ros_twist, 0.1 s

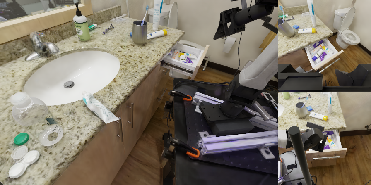R 339 -104 99, 72 25 -64, 35 -94 3, 74. Camera -259 407 359, 69 -14 -71, -14 -99 5

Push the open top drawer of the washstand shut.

twist: {linear: {x: 0.010, y: -0.065, z: -0.132}, angular: {x: 0.00, y: 0.02, z: 0.38}}
gripper: {position: 0.074}
